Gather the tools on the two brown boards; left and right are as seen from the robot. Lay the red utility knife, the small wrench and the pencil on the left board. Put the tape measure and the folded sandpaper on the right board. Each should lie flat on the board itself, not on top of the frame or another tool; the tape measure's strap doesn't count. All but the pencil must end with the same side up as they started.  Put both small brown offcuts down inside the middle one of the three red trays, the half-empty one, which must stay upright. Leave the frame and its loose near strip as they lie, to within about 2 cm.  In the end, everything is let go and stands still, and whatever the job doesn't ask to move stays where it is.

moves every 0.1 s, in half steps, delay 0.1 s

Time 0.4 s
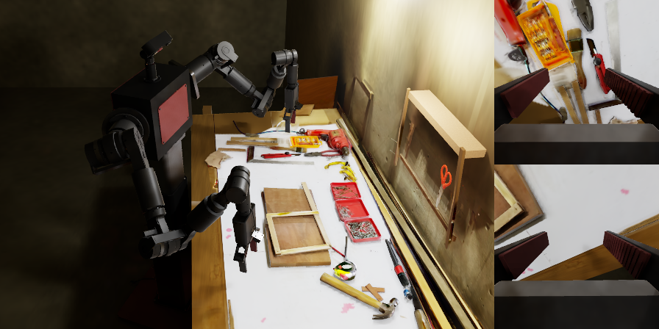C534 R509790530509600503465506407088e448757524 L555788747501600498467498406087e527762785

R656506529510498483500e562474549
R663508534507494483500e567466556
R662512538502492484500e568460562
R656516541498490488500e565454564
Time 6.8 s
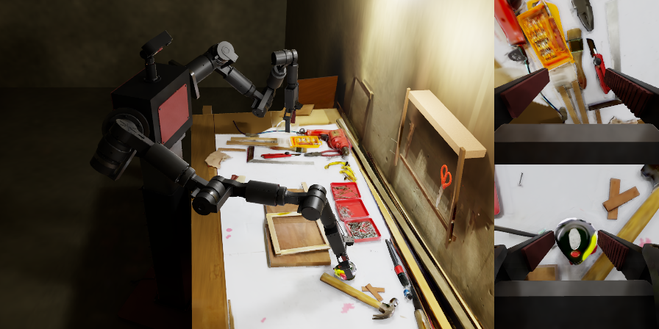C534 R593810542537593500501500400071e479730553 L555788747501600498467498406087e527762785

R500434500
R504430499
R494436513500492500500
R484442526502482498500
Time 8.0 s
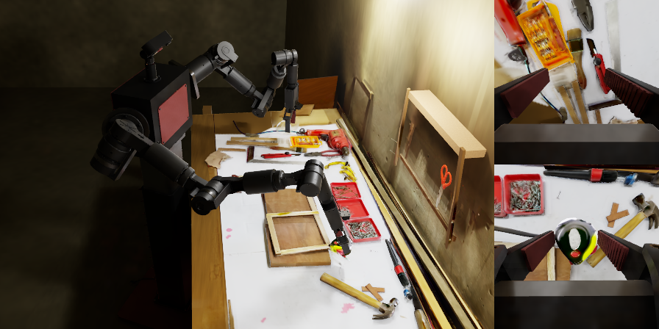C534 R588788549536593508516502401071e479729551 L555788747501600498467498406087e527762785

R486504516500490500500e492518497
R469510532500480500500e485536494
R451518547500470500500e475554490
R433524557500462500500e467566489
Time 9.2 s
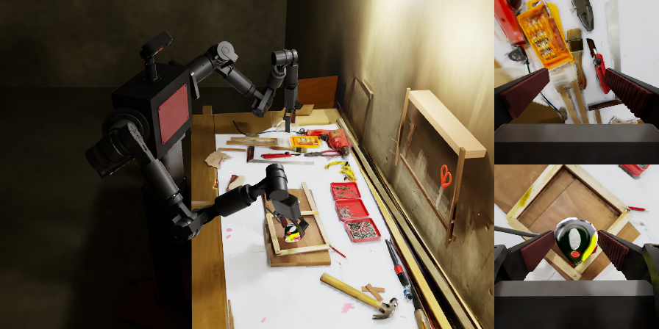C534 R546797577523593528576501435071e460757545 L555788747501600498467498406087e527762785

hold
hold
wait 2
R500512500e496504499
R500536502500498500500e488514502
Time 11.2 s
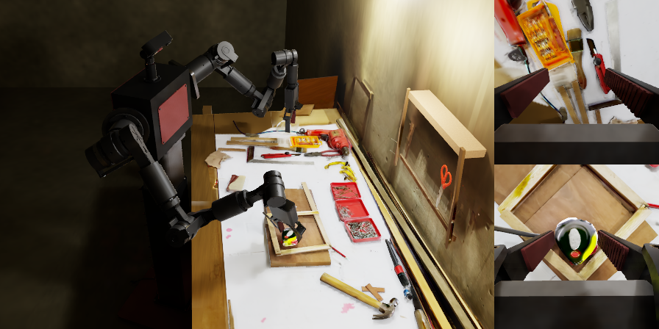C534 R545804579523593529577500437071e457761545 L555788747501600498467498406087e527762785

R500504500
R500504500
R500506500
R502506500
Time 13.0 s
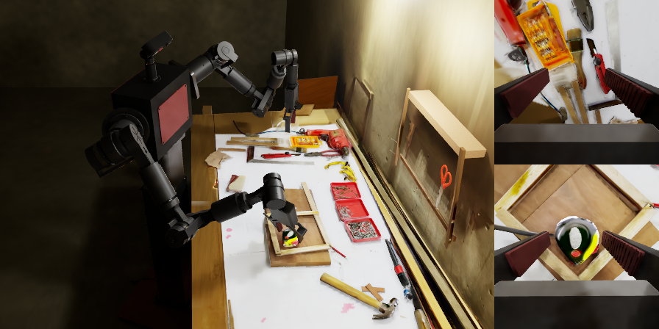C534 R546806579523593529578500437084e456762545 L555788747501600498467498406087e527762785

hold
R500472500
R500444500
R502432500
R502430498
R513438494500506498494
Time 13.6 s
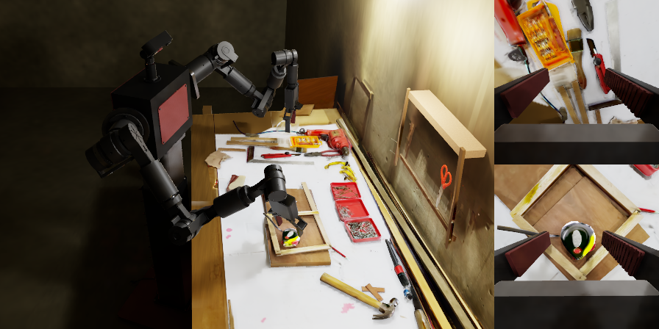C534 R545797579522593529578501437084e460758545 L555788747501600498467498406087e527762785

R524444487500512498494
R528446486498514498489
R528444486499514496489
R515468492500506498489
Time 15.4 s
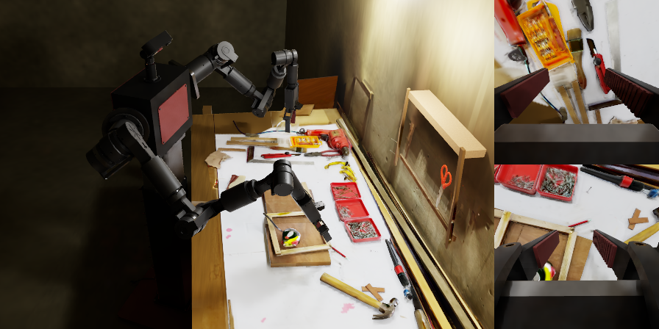C534 R576789561548587512532496405059e465753546 L555788747501600498467498406087e527762785

R589542402501552478500e487518504
R581536403501548476500e487516504
R568530407500544474500e487516504
R556526417499536476500e487516504
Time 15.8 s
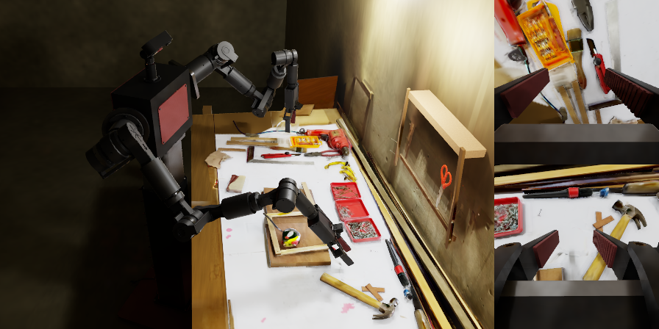C534 R595797540564577491491496400059e462756547 L555788747501600498467498406087e527762785

R544520432499528478500e489512505
R534514446499522482500e492510503
R524508461498514486500e494506501
R513504480499508492500e496506501
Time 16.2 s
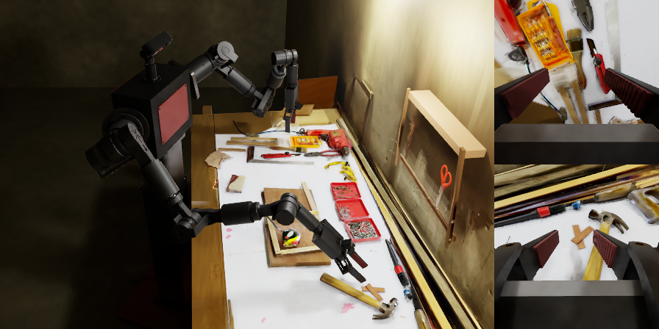C534 R604800526572566477471499404059e460759548 L555788747501600498467498406087e527762785

R503502492e498502502
hold
hold
hold
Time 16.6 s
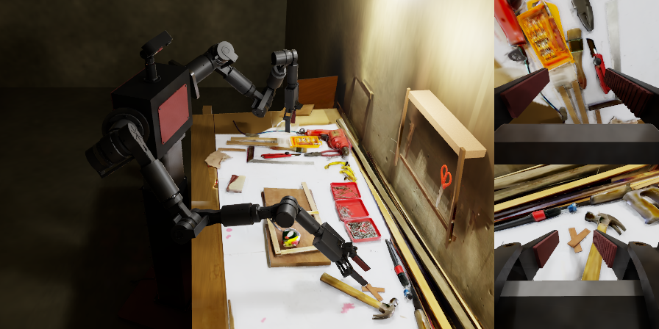C534 R605801525572564475468500405059e460759548 L555788747501600498467498406087e527762785

hold
R500502500500500500491
R502500500500500500491
R502500500500500500494
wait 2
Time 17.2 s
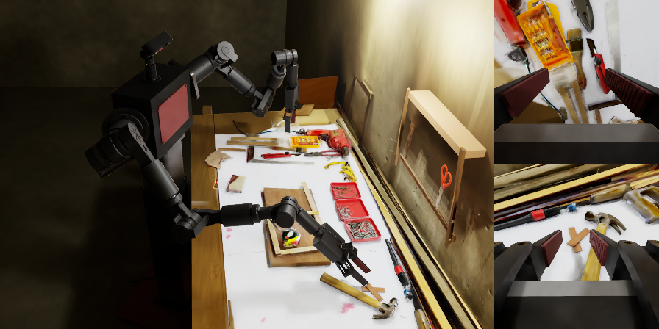C534 R605801524572565475468500405048e460759548 L555788747501600498467498406087e527762785

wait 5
R508510497e504496501
R530536490e517482507
R540558486e529472512
R530548490e523476511
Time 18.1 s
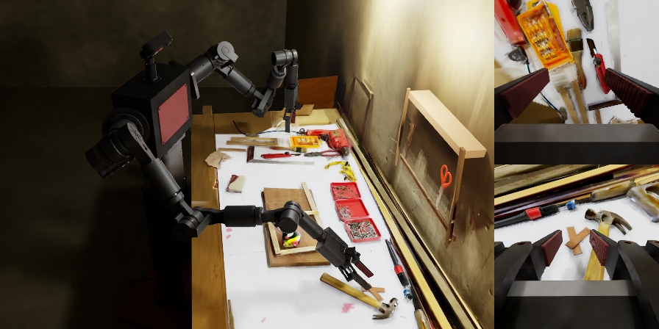C534 R608806523572564475468500405048e462757549 L555788747501600498467498406087e527762785

R510524497e509490505
R502504500
hold
hold
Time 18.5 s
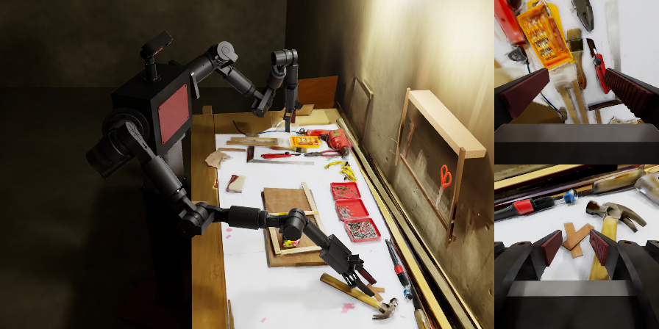C534 R611812522572565475467500405048e464754550 L555788747501600498467498406087e527762785

hold
R502500500
R504502501500498500500
R506502501
R504504503
R504502503
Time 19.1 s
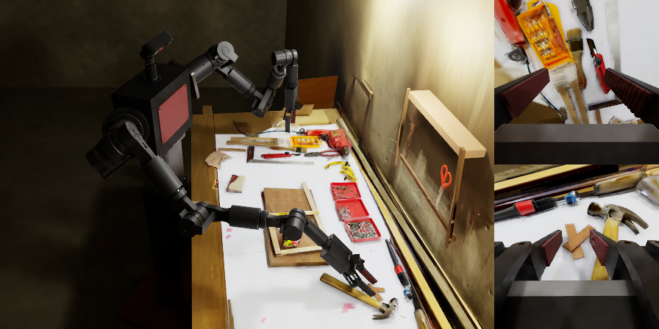C534 R612812522572565475468499405048e465754550 L555788747501600498467498406087e527762785

hold
R502502500
R502504500
R500506500
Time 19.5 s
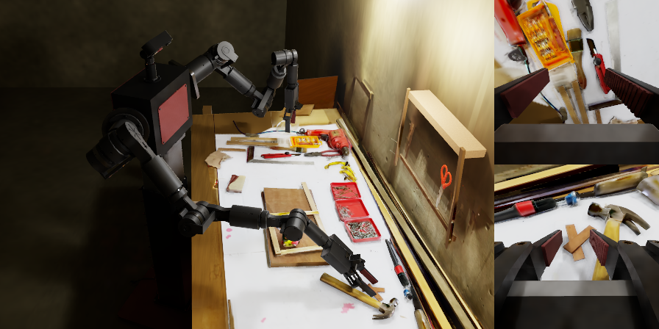C534 R612812522572565475468499405048e465753550 L555788747501600498467498406087e527762785

R500506500
R500506500
R500504500
R500506500
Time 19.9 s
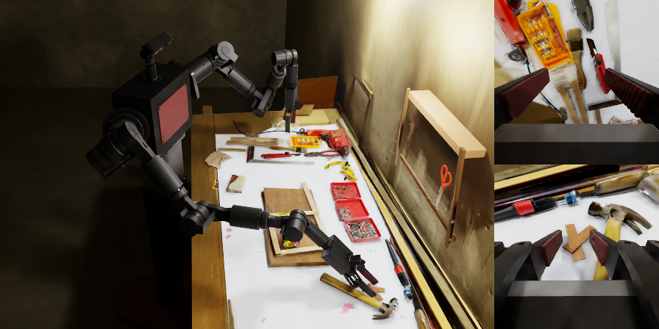C534 R612812522572564475468500405048e465753550 L555788747501600498467498406087e527762785

R500500500
R500500500
hold
hold
R500502500500500500474
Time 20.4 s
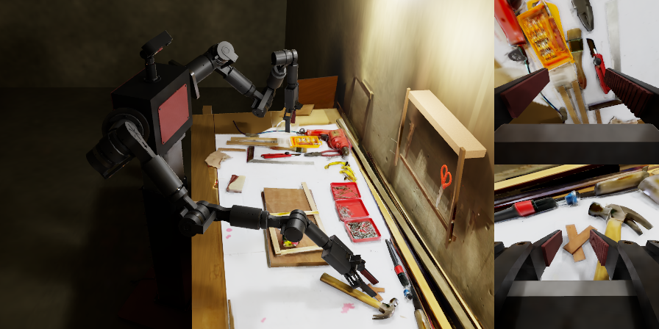C534 R613812522573564475468500405048e465753551 L555788747501600498467498406087e527762785

R500500500500500500474
R500500500500500500482
hold
hold
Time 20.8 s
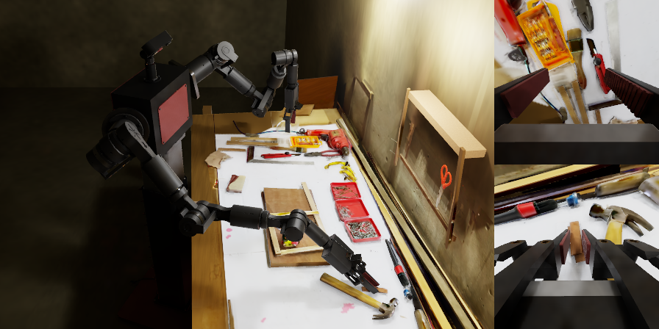C534 R613812523573564476468500405020e466753551 L555788747501600498467498406087e527762785

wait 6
R500502500
R500504500
R500506500
R500506500
R500500500
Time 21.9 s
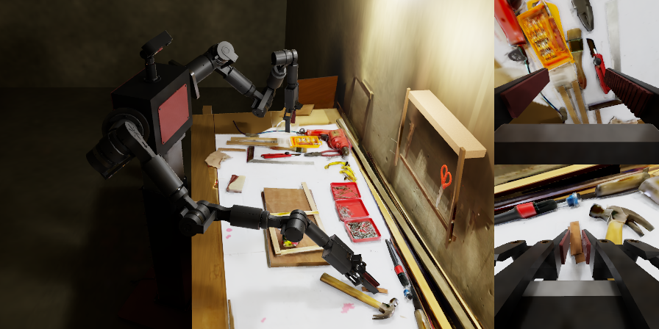C534 R613812522573564476468500405020e466753551 L555788747501600498467498406087e527762785

hold
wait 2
R500502500500500500495
R500502500500500500495
R500500500500500500495
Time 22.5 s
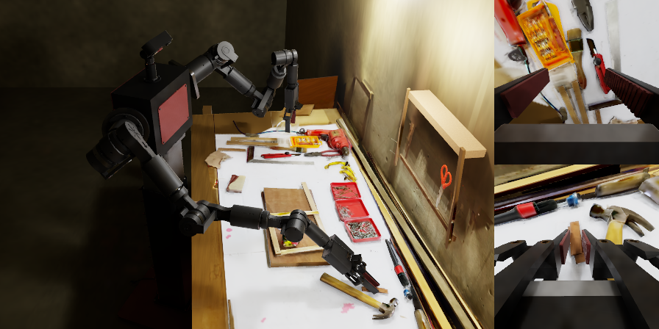C534 R613812522573564476468500405020e466753551 L555788747501600498467498406087e527762785

R500500500500500500505
hold
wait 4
R500466500
R500432500
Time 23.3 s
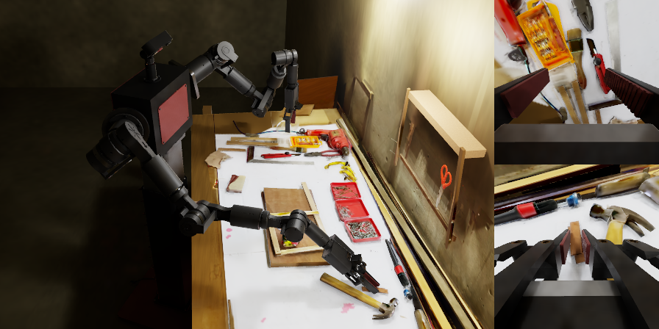C534 R613812523573564476469500405020e466753551 L555788747501600498467498406087e527762785

R506418517
R510416532500496498500
R512416540502494498500
R511420538502496498500
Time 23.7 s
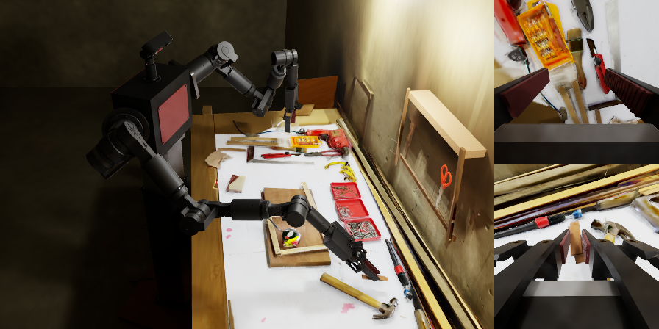C534 R613798527572565477470500405019e467751550 L555788747501600498467498406087e527762785

R509450523
R505482507
R502496500
hold
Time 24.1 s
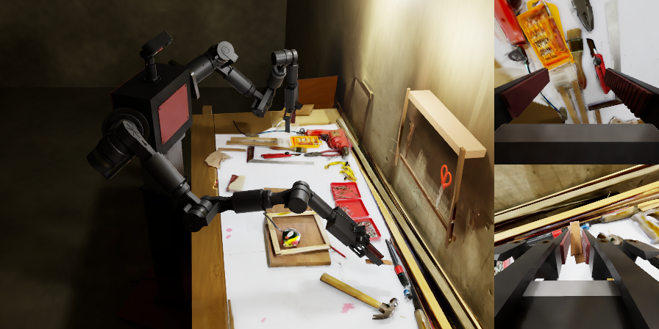C534 R615788532574564479472501404019e469749551 L555788747501600498467498406087e527762785

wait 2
R504500517500498500500e502498502
R511506562502492500500e505494511
R521512620502486500500e509490522
R524516671502480498500e514484530
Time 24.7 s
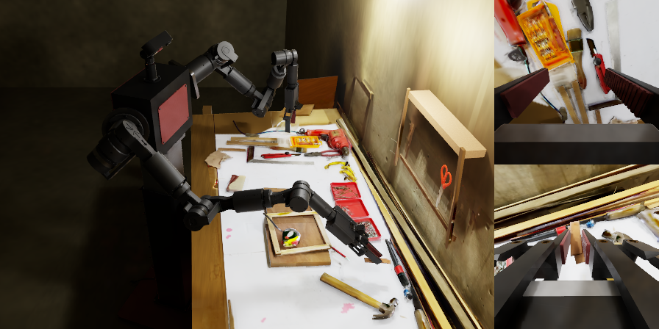C534 R616790539574565481475501403019e470748553 L555788747501600498467498406087e527762785

R517520707502476498500e515482537
R505526719502474500500e516476541
R493526719498472502500e518472543
R481528703496474499500e516470543
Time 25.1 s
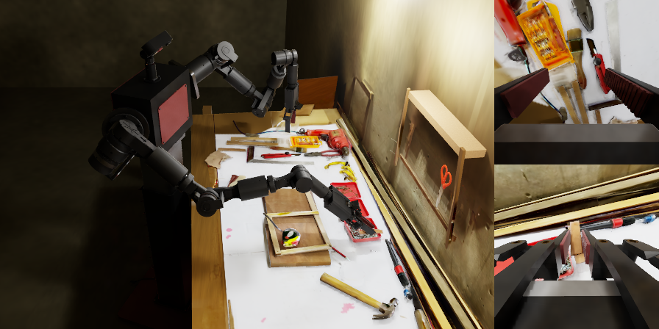C534 R618795581576565495491503400019e472744560 L555788747501600498467498406087e527762785

R474528678496476499500e513472538
R471528647494478499500e513472534
R473524613494484499500e510476528
R479516576494488499500e507480523
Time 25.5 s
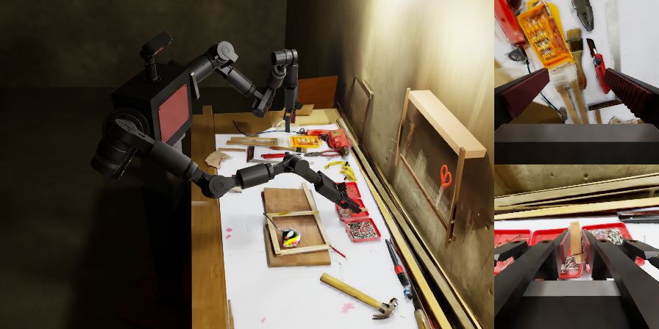C534 R613801616576565506507501400019e475739567 L555788747501600498467498406087e527762785

R487508545496494499500e504488513
R495502518e501494506
R499500504
hold
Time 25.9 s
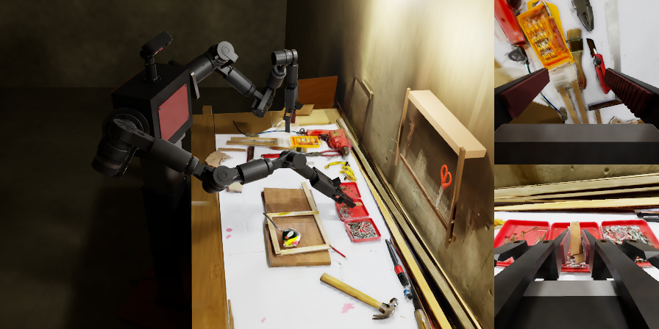C534 R611803625576565508511499401019e476736570 L555788747501600498467498406087e527762785

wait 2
R499510506e498504502
R498530516502496500500e494510511
R495536518e494512513
R497520510e497506508
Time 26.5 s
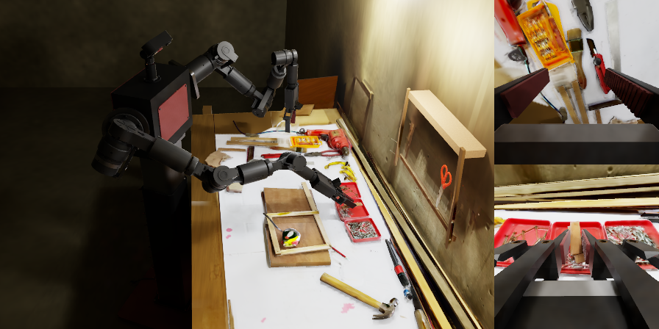C534 R611806626576564509512499401019e476737572 L555788747501600498467498406087e527762785

R497504504
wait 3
R500502498
R500504500
R500506500
R500506500
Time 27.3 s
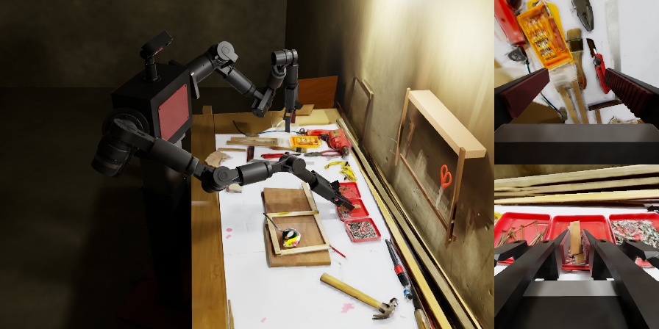C534 R610808627576565510512500401019e475738572 L555788747501600498467498406087e527762785

R500506500
R500504500
R500504500
R500506500
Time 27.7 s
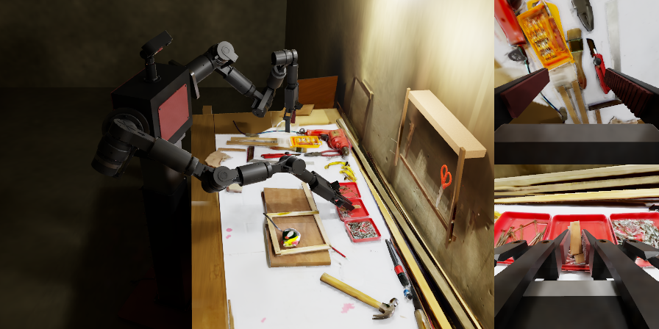C534 R610809627576565510512500401019e475738573 L555788747501600498467498406087e527762785

R500506500
R500504500
R500506500
R500506500
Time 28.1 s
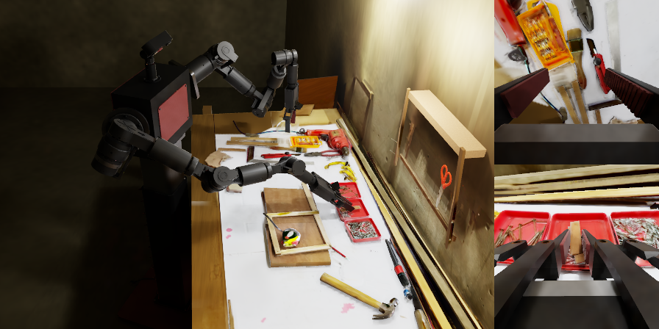C534 R611810627576565510512500401019e475738573 L555788747501600498467498406087e527762785

R500504500
R500506500
R500500500
R500500500
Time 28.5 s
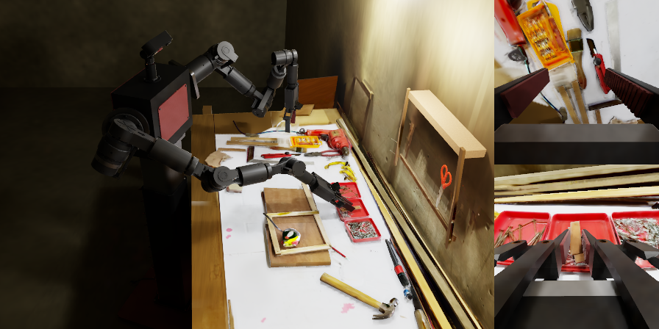C534 R611810627576564510512501401019e475738574 L555788747501600498467498406087e527762785

hold
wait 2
R500500500500500500514
R500500500500500500509
R500502500500500500507
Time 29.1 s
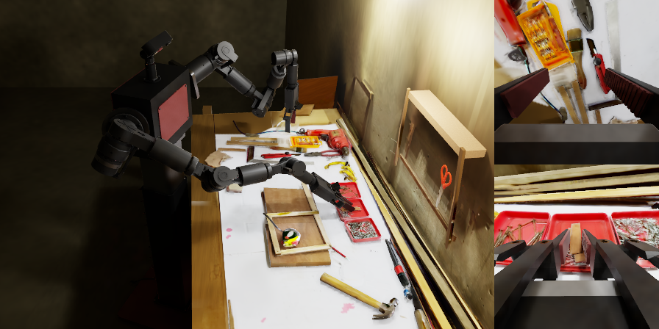C534 R611810627576564510512501401024e475738574 L555788747501600498467498406087e527762785

hold
hold
hold
R500472500
R500444500
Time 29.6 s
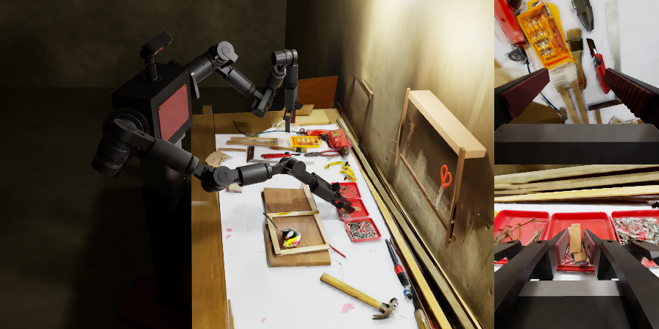C534 R610810627576565509512500401027e475738573 L555788747501600498467498406087e527762785

R500434498
R502428500
R501450492500502500509
R502470488500506502509
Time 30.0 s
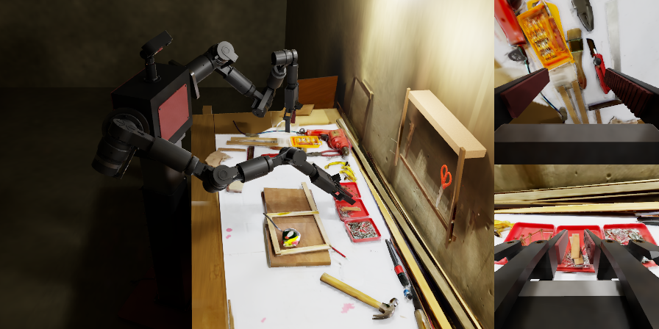C534 R610798627575565509512500401028e477735570 L555788747501600498467498406087e527762785

R501486492500504502507
R502494500
R500500500
hold
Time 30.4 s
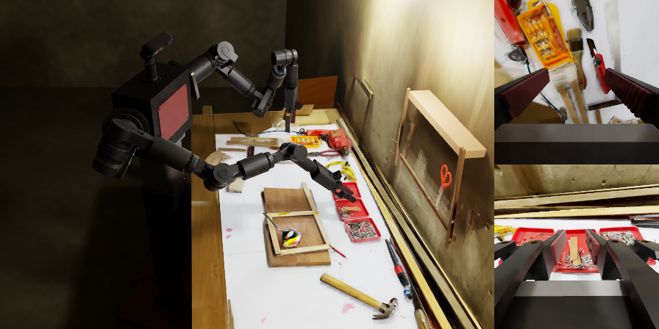C534 R610796626575566507510500401034e477733570 L555788747501600498467498406087e527762785

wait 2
R501500494500504500500e498504502
R499500478502512502500e497508506
R495498451501522504500e494514511
R491500424503532508500e493520517
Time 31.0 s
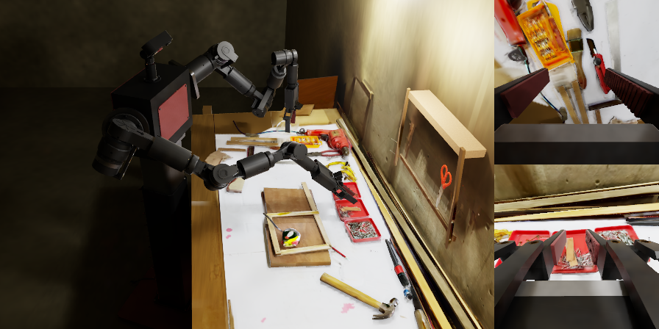C534 R610795621575566503503501400034e477734571 L555788747501600498467498406087e527762785

R482500400503542510500e493522523
R471502379505552511500e490522525
R457508364505556511500e488524525
R442512356505558511500e489524523
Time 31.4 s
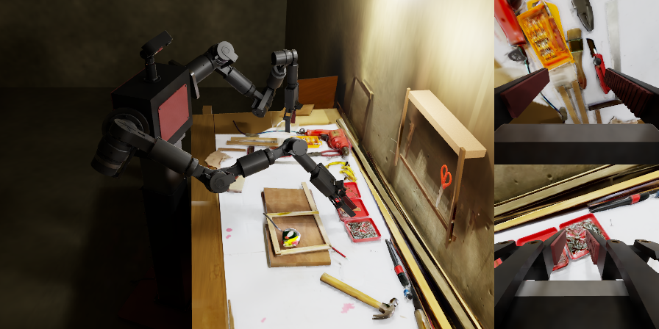C534 R606795599567572480470502405034e476738576 L555788747501600498467498406087e527762785

R429516362504558513500e489520523
R426518380502550512500e491514521
R436516410501540508500e492512513
R459510448501524504500e495508507
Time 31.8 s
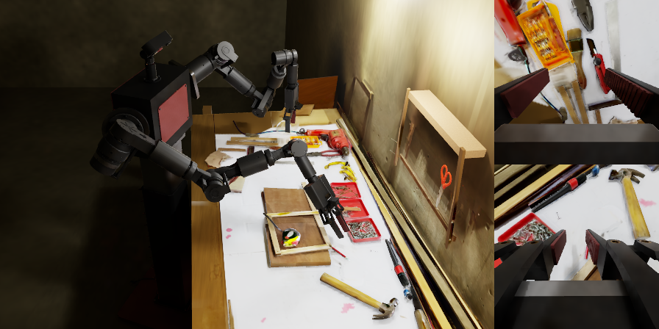C534 R591798572549577459435500424034e474742580 L555788747501600498467498406087e527762785

R484504482502508502500e497504504
R496502497
hold
hold
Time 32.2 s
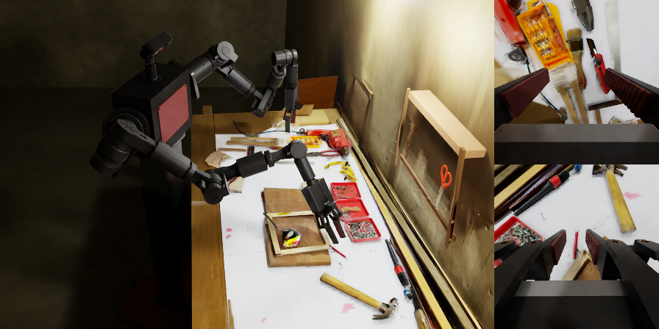C534 R588799567544578456430500429034e473742581 L555788747501600498467498406087e527762785

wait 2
R509514491e504494501
R528546476e510482499
R535568467e514472500
R522560471e512476500
R506528485e506488501
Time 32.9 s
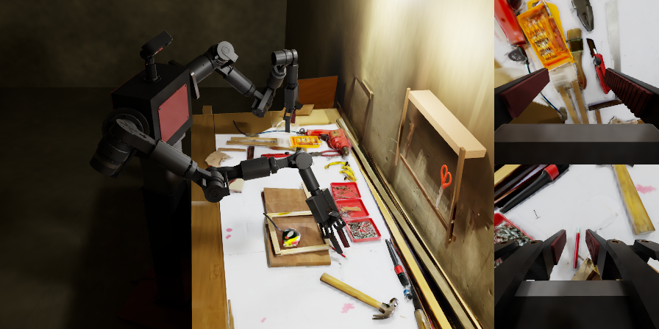C534 R592810563544578456430500428034e474740581 L555788747501600498467498406087e527762785

R502504498
hold
hold
hold
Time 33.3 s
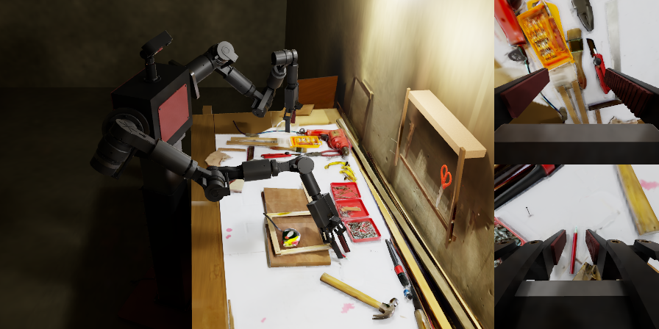C534 R593811562544578456430499429034e475739581 L555788747501600498467498406087e527762785

hold
R502500498498500500495
R504502499498500500495
R504502499500500500495
R505502497500500500495
R504502499500500500495
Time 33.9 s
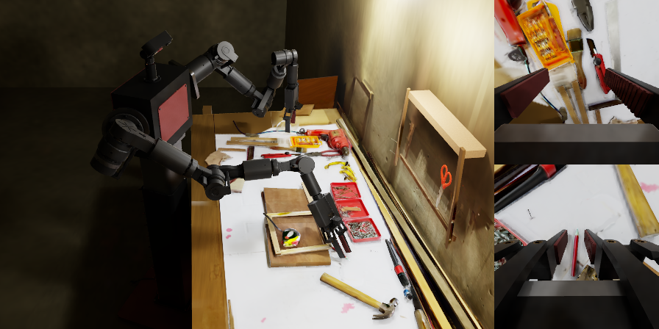C534 R594811562544578456430499429029e476738581 L555788747501600498467498406087e527762785

R504502499500500500495
R504502499
R504502499
R502502498
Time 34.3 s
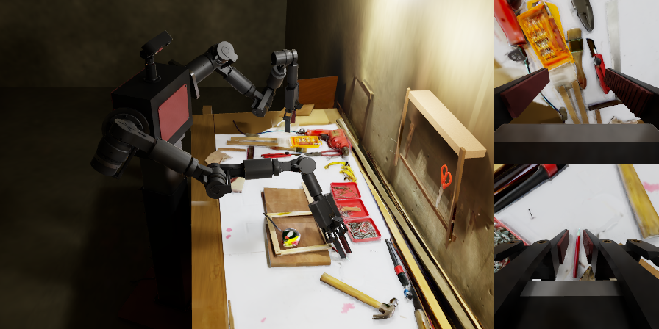C534 R595812562545578456430500428024e476737581 L555788747501600498467498406087e527762785

R500504498
R500504500
R500506498
R500506498
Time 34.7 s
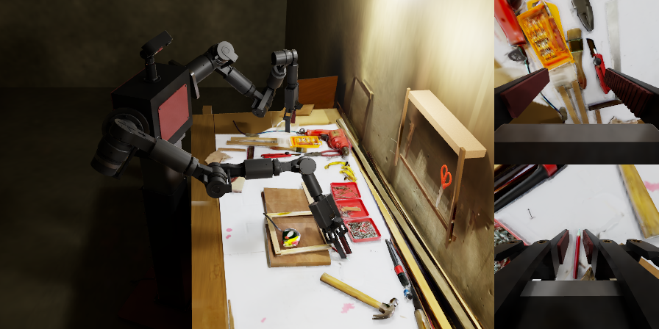C534 R595812562545578456430500428024e476736581 L555788747501600498467498406087e527762785

R500504500
R500506500
R500506500
R500506500
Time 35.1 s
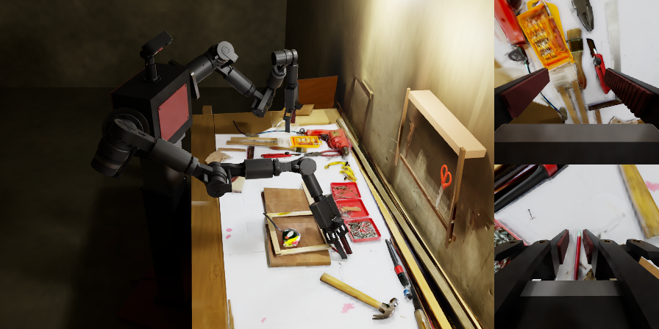C534 R595812562545578456430500428024e477736582 L555788747501600498467498406087e527762785

R500504500
R500504498
R500500500
R500500500
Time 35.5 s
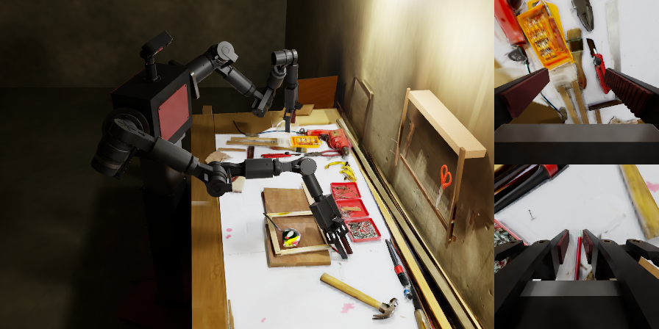C534 R596812562545578456430500428024e477735582 L555788747501600498467498406087e527762785

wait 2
R500502500500500500495
R500502500500500500495
R498502500500500500495
R498502500500500500495
